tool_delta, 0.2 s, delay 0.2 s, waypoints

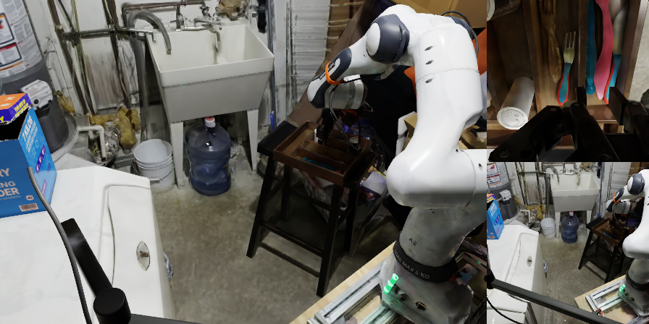R 305 852 1220, -10 99 11, -59 3 -81, 27. Camera 756, 0 62 78, 100 0 0

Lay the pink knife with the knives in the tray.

R499509466497504499552
